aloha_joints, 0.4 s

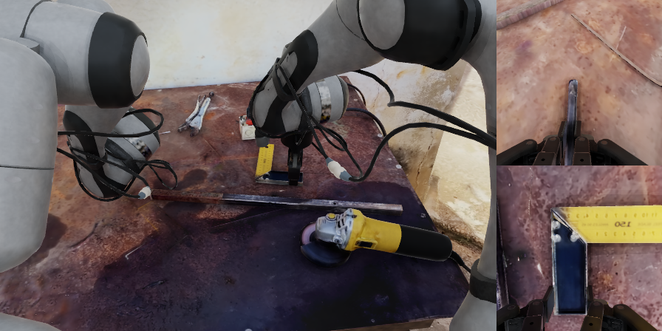R joints 22 28 -7 -120 5 147 -65, 560 -133 18, 0 0 -100, 97 -22 0, 39. L joints -19 42 12 -113 -63 191 33, 692 347 18, 54 20 -82, 35 -94 0, 13. Camera -173 31 710, 75 -5 -66, -9 -100 -3
[-0.325, 0.740, 0.212, -1.979, -1.098, 3.327, 0.571, 0.14, 0.386, 0.494, -0.114, -2.094, 0.094, 2.573, -1.141, 0.44]

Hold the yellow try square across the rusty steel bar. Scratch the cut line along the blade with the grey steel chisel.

[-0.349, 0.745, 0.234, -1.979, -1.102, 3.323, 0.564, 0.38, 0.386, 0.493, -0.114, -2.096, 0.094, 2.573, -1.141, 0.69]
